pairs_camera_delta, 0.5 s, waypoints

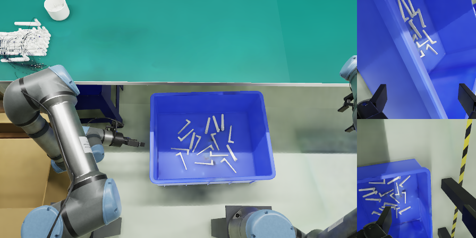R 642 9 1065, -25 53 81, -3 83 -55, 87. L -199 127 1437, 80 19 57, 56 10 -82, 88. Camera 1694, 2 -36 -93

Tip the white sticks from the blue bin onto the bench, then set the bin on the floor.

R: position x=+58 y=+197 z=+124 rotation rx=-14.0 ry=+1.8 rz=+33.2 | L: position x=+0 y=+0 z=+0 rotation rx=-0.4 ry=-0.2 rz=-0.1
